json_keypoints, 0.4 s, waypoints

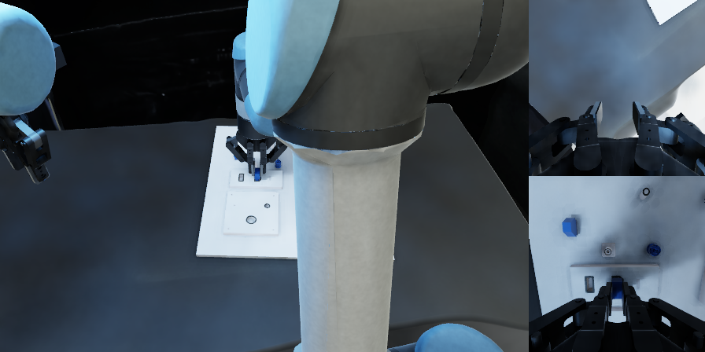R 523 -93 50, -3 0 -100, -19 -98 1, 11. L 328 247 311, 0 2 -100, -69 -72 -2, 36. Camera -124 0 723, 67 -11 -73, -16 -99 0
{"right": {"points": [526.7, -92.8, 169.9, 526.1, -77.6, 49.8, 520.1, -108.3, 50.0]}, "left": {"points": [327.7, 244.0, 430.5, 308.9, 226.4, 310.0, 347.5, 266.8, 311.1]}}

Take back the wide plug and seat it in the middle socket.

{"right": {"points": [518.9, -93.4, 165.8, 521.6, -83.8, 45.8, 517.8, -103.4, 45.8]}, "left": {"points": [327.7, 244.0, 430.4, 308.9, 226.5, 310.0, 347.4, 266.8, 311.0]}}
